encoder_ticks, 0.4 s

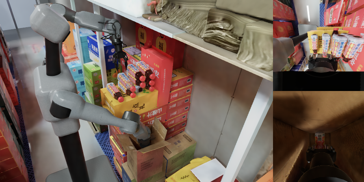R joints 1 70 -96 52 139 -22 24, 506 -165 112, 13 3 -99, 1 -100 -3, 56. L joints 81 66 -55 -96 91 -22 -66, 431 101 786, -2 -36 -93, 99 9 -5, 66. Camera -7 -1054 1428, 36 75 -55, 90 -43 0
2061,2841,959,2639,3625,1800,2324,56,2975,2795,1427,955,3087,1803,1296,66

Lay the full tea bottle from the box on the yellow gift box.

2098,2811,964,2706,3636,1806,2356,36,2975,2795,1427,955,3087,1803,1296,66
